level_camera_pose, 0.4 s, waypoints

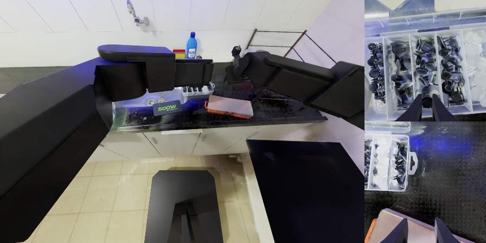R 231 341 432, -9 86 51, 99 1 16, 23. L 84 403 472, -1 87 49, 100 1 0, 9. Base. Camera 468, 1 87 50, 100 -1 0
R558585358491586551599501516023 L521601368499587549600501500009 B500500500

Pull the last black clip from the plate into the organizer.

R558585358491586551599501516024 L521602370500586551600501500002
